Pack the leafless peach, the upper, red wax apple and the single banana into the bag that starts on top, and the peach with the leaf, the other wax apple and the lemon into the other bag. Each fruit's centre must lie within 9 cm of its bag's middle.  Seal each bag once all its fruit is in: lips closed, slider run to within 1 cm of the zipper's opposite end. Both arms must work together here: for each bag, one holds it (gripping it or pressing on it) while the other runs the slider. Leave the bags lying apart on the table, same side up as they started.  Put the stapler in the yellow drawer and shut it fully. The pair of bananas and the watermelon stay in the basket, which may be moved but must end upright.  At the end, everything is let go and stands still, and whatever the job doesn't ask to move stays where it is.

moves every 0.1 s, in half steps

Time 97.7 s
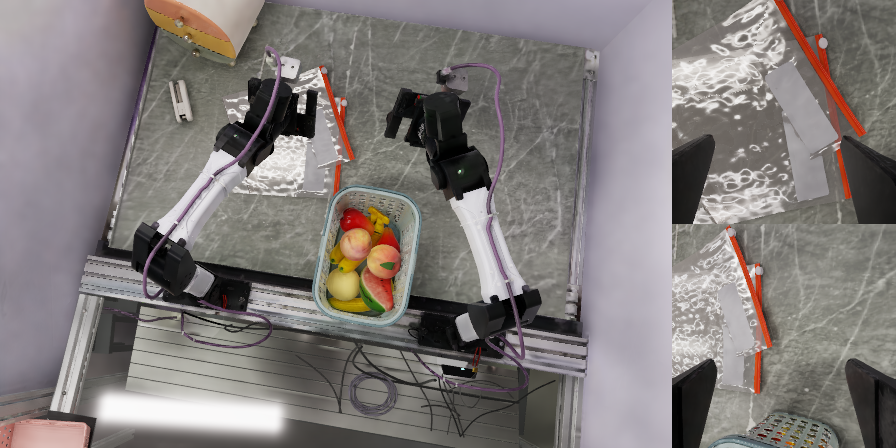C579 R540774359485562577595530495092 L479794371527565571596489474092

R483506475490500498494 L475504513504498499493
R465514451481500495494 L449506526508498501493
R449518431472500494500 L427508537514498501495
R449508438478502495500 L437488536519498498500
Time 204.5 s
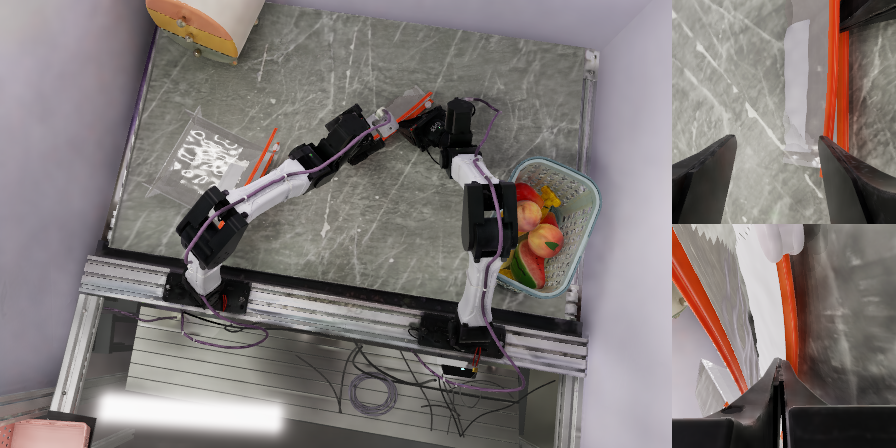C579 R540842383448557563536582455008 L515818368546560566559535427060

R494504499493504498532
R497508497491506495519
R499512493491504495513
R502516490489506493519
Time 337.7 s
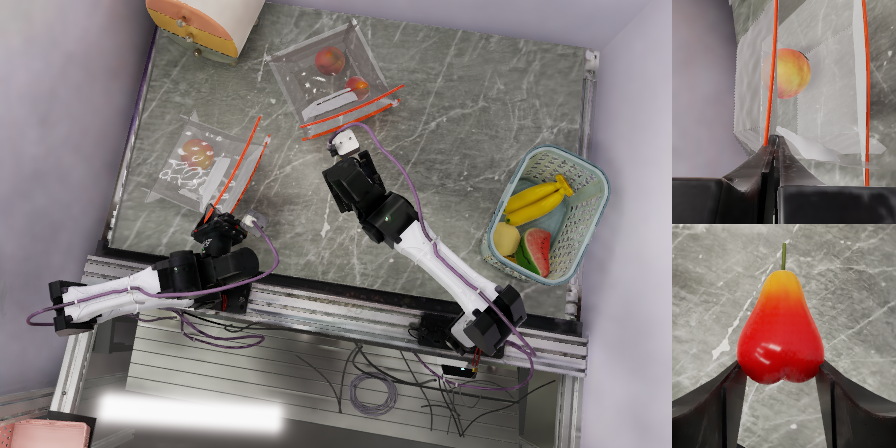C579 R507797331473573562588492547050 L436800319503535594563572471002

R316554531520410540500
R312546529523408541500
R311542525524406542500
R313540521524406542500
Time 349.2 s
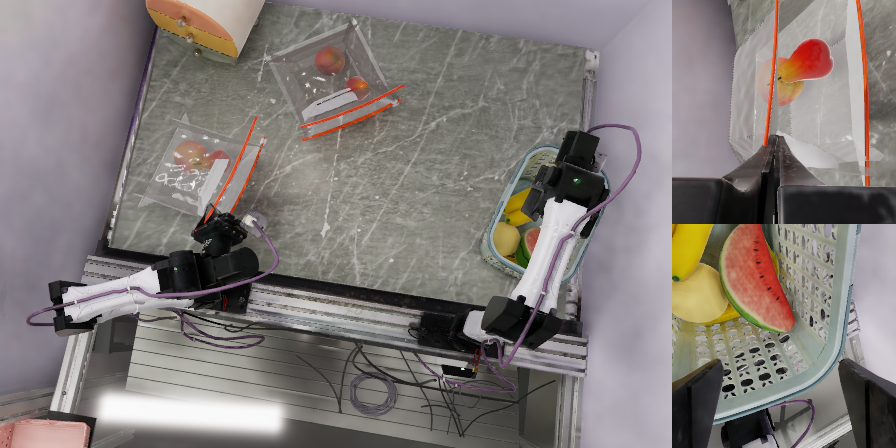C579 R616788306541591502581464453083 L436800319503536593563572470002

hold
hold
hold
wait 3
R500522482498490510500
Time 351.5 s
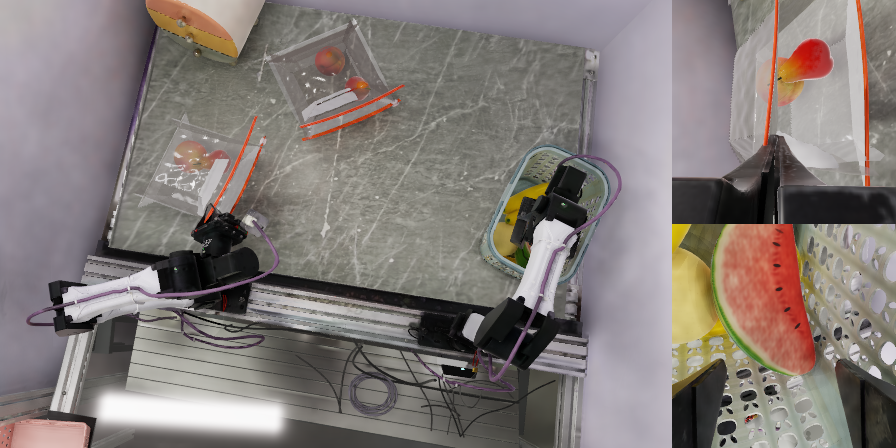C579 R616815298532595500589470466078 L436800319503536593563572471002

R497530490507502505500
R497526490507502505500
R495518491507502505500
R495512494507500505500
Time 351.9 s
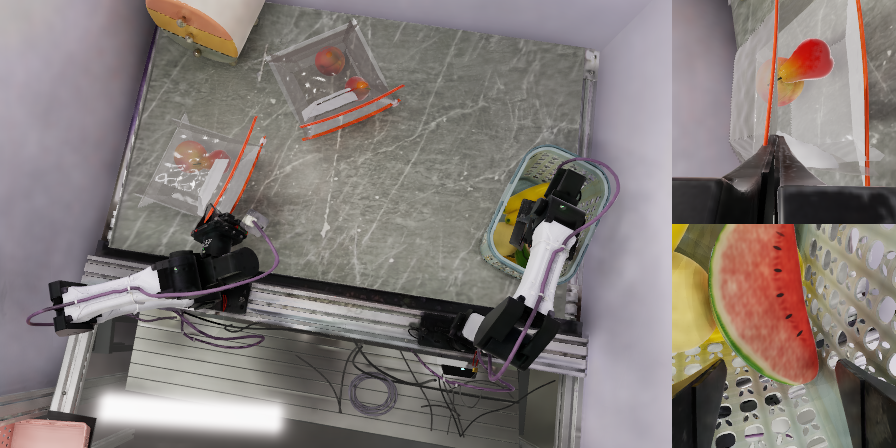C579 R616817297532595500589470466078 L436800319503536593563572471002

R495510494505500506500
R494510492505500506500
R492510491504500505500
R494510492
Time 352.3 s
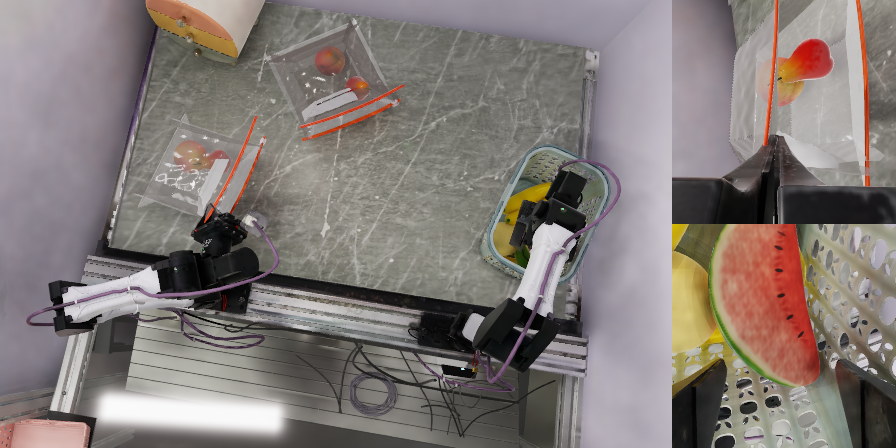C579 R616818296531595502589472465078 L436800319503536593563572471002

R495506497
R498504501
hold
hold
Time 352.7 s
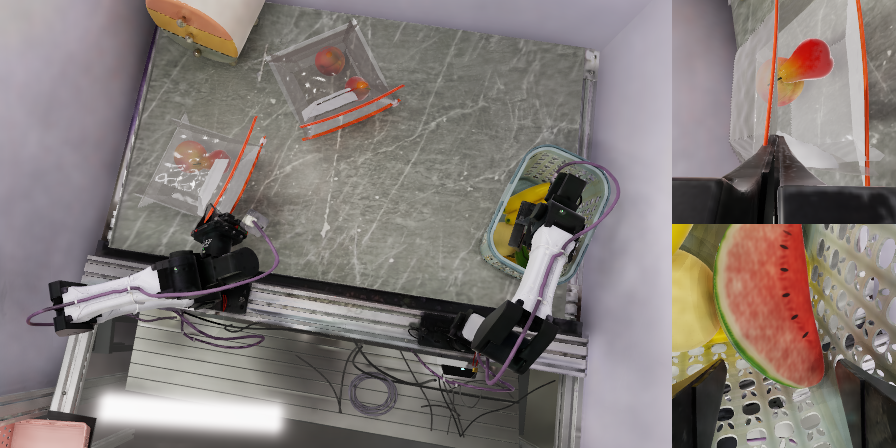C579 R616818297530595503590473465078 L436800319503536593563572471002

hold
hold
R500512497
R502522496
R503528495
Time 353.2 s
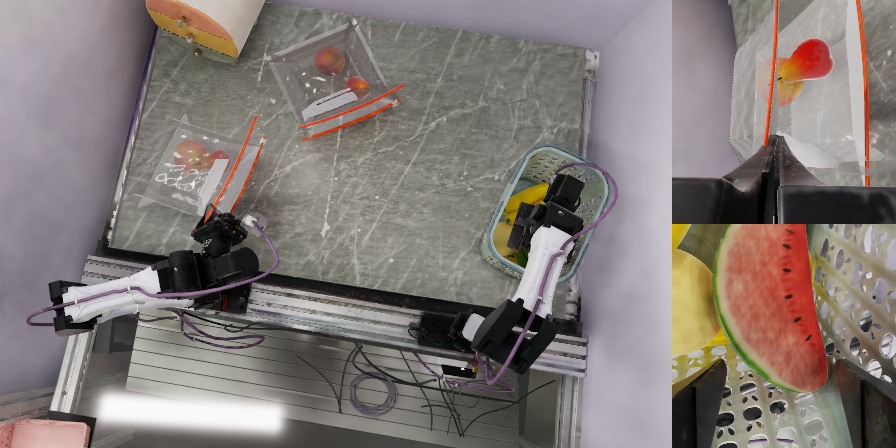C579 R615820296529596502590473466078 L436800319503536593563572471002

R506526498
R507520502
R505518503
R505518503
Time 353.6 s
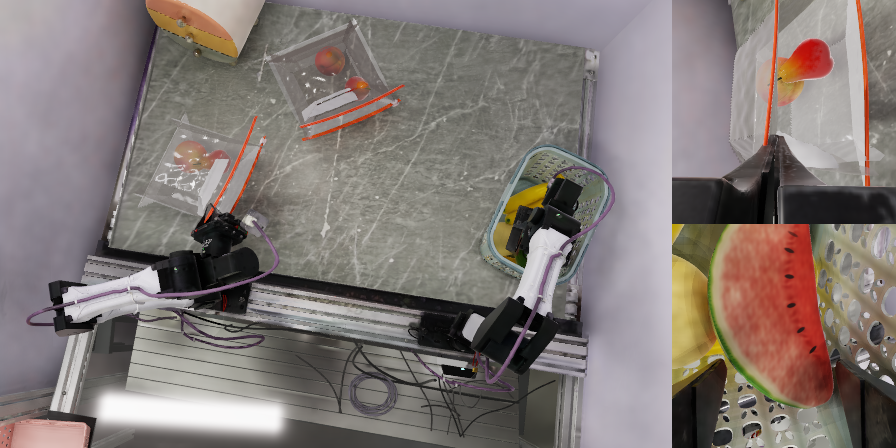C579 R616824295530595502590473465078 L436800319503536593563572471002

R504520502
R504516502
R504512502
R503506503
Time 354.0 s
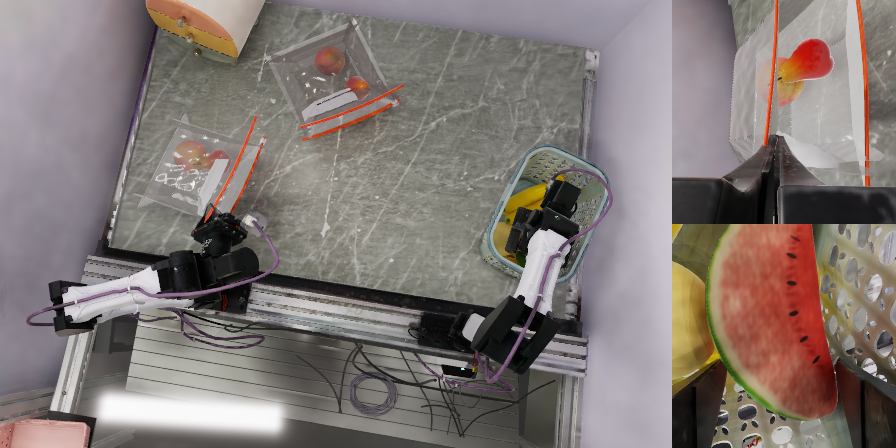C579 R616826295530595503590473465078 L436800319503536593563572471002

R503504503
R501504502
hold
hold
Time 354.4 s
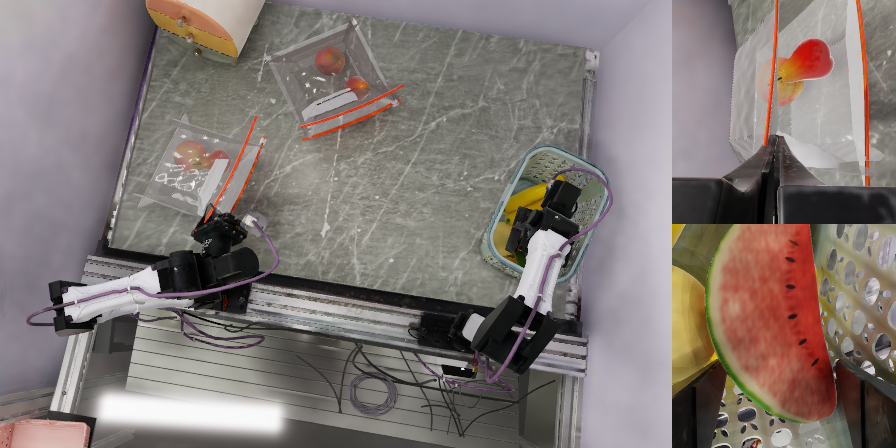C579 R616826295530595503590473465078 L436800319503536593563572471002

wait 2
R500502500498500501495
R500502500498500501495
R500502500498500501490
R500500500498502501490
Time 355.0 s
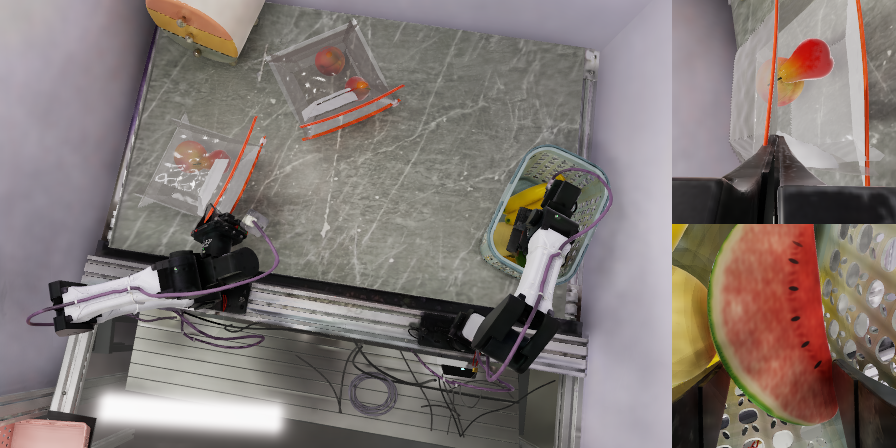C579 R616826295530595503590473465071 L436800319503536593563572471002

R502498499500502500490
R502498499500502500490
R500498500500500500490
R500498500500500500495
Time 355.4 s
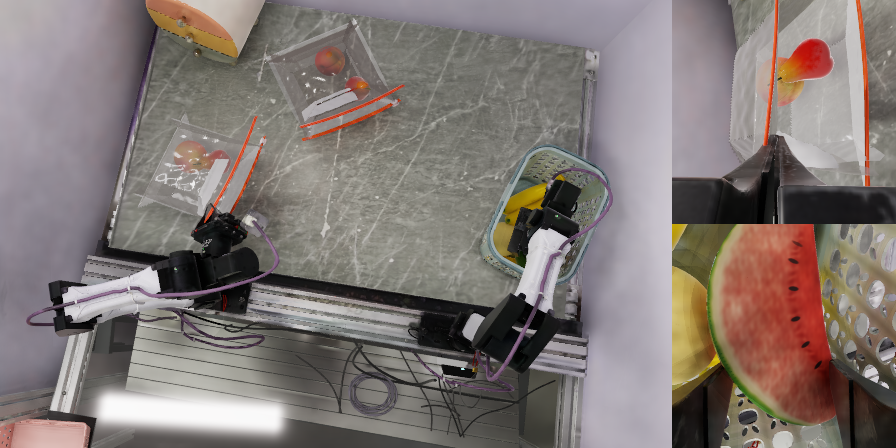C579 R616826295529596503590473465068 L436800319503536593563572471002

R500498500500500500495
R500498500500500500495
R500498500500500500505
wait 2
R500480503
R499460506
R500444510500498500500
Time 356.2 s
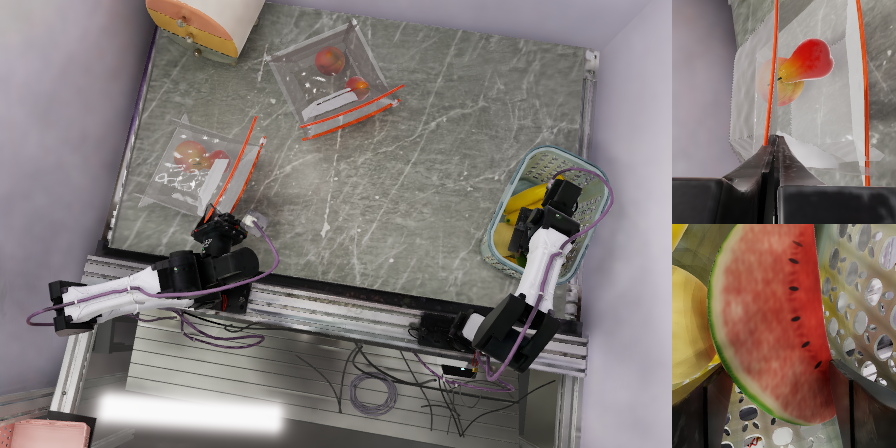C579 R616825295529596502590473466068 L436800319503536593563572471002

R503434516503496500500
R506442529508482504500
R506454536511468507500
R506468549514450511500
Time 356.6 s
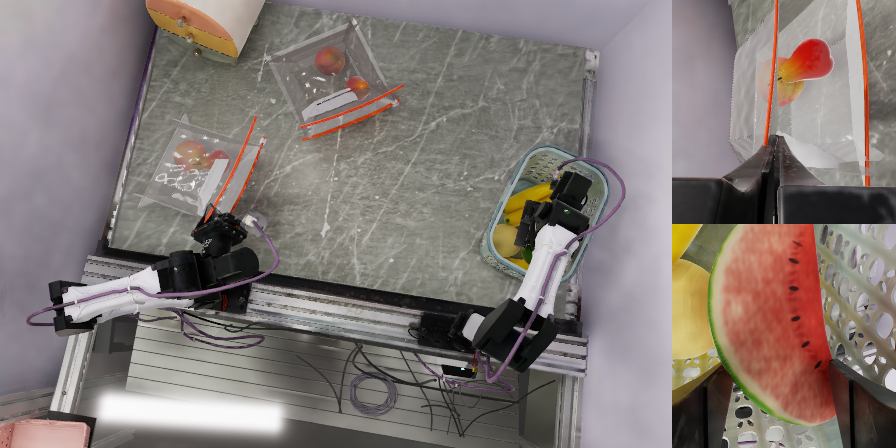C579 R617817299527596507593476471068 L436800319503536593563572471002

R507476559517438515500
R510482569520432515500
R512486578523428515500
R516492585526430513500
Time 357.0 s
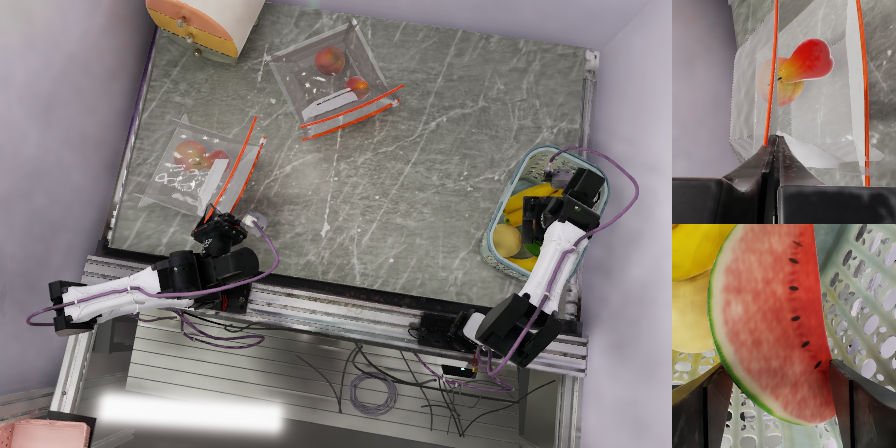C579 R619816305515597517599485497068 L436800319503536593563572471002

R518498591527432511500
R516504595529436510500
R515508604532438510500
R510512595530450509500
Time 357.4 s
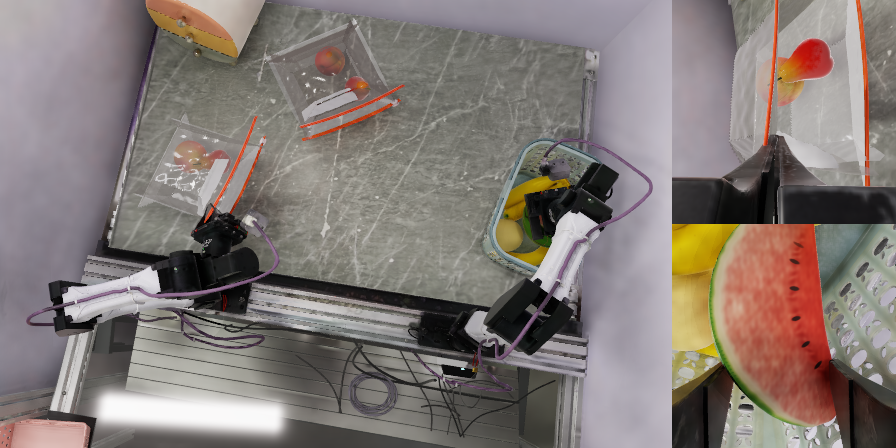C579 R622818311505597523597491520067 L436800319503536593563572471002

R503520580529460507500
R495528563525472508500
R490538554523480509500
R485538545519486510500
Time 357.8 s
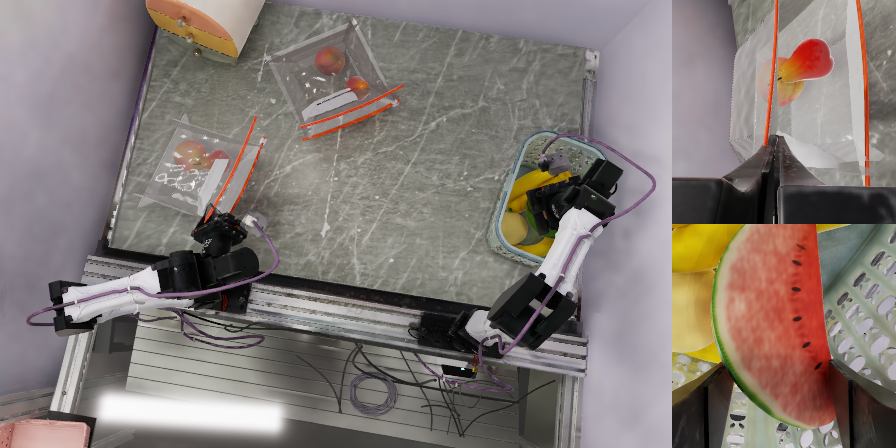C579 R625819316504596528595488530067 L436800319503536593563572471002

R482536538516488513500
R479532535514490514500
R480532532511490514500
R478532531511492514519
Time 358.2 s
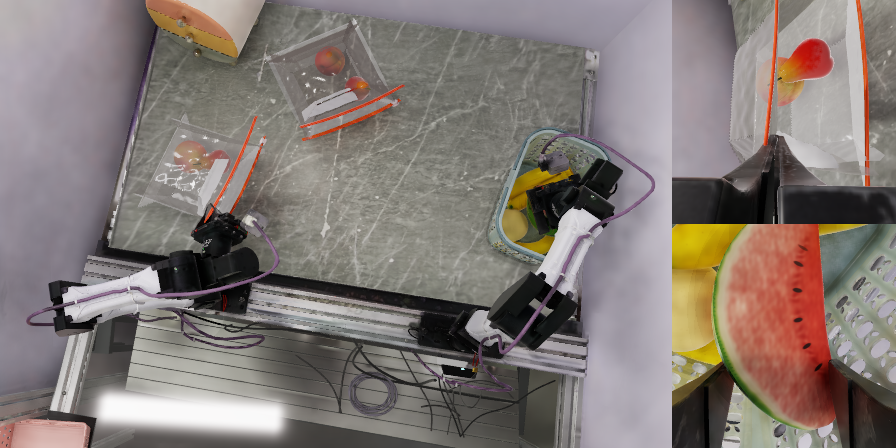C579 R625819317504595530594486531068 L436800319503536593563572471002

R477532529511492514519
R479530528511492514515
R488512517508494506500
R497488515507496499500
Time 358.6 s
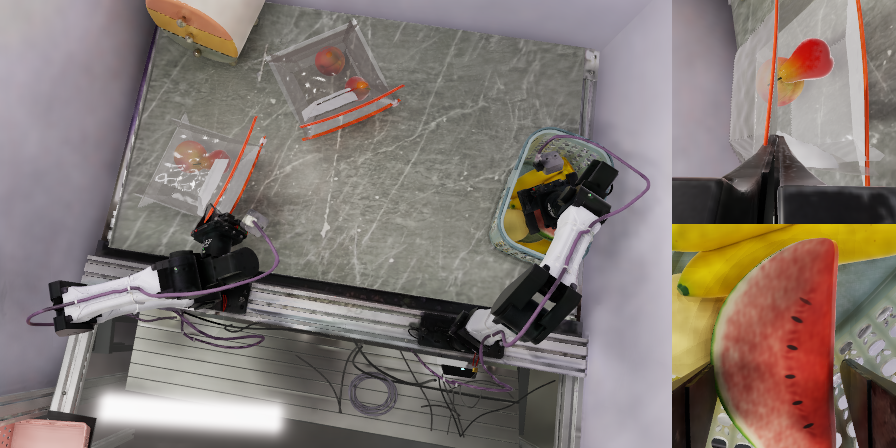C579 R623825319496595532594493533085 L436800319503536593563572471002

R498486510506498498500
R498488507
R499488506
R498488504
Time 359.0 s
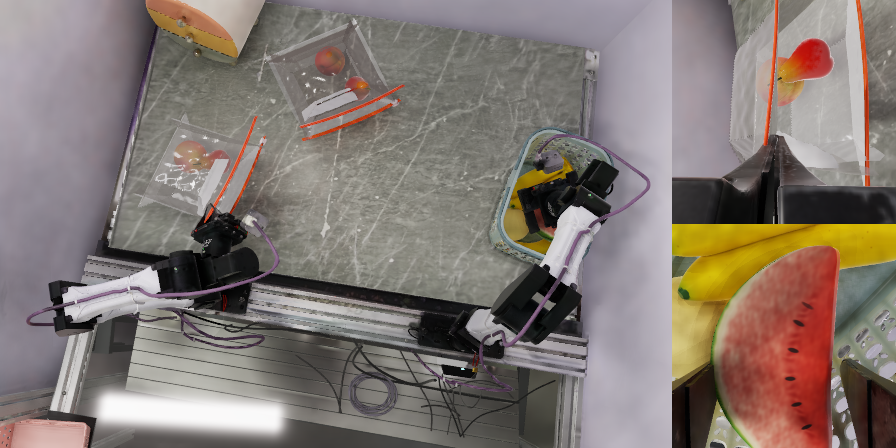C579 R623825320496594533594492533085 L436800319503536593563572471002

R499458506
R500428510
R500402510
R501388507500502500500
